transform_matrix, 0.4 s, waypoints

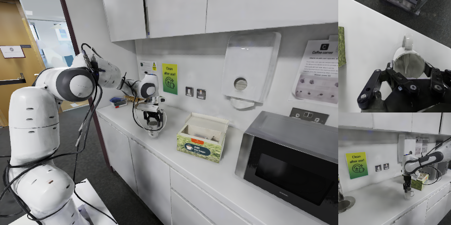R 599 136 91, -6 -2 -100, -38 92 0, 71. Camera 54 -540 587, 65 63 -42, 68 -73 -3
matrix: -0.922 -0.384 -0.058 0.599 -0.383 0.923 -0.024 0.136 0.063 0.000 -0.998 0.091; gripper: 0.071

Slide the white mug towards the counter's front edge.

matrix: -1.000 0.027 0.003 0.567 0.027 1.000 0.002 0.141 -0.003 0.002 -1.000 0.096; gripper: 0.030
